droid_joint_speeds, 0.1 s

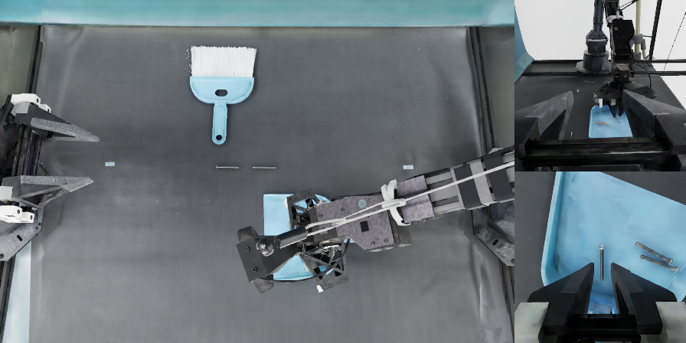R joints 11 18 22 2 49 -12, -67 -92 24, 0 1 -100, 93 36 0, 15. L joints 1 -63 75 6 -12 -7, -1 206 287, 0 -100 2, -100 0 1, 48. Camera -171 -11 815, 28 1 -96, 1 -100 -1

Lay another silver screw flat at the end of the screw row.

[0.00, 0.00, 0.00, 0.00, -0.01, 0.00, 0.77, 0.00, 0.00, 0.00, 0.00, 0.00, 0.00, 0.23]
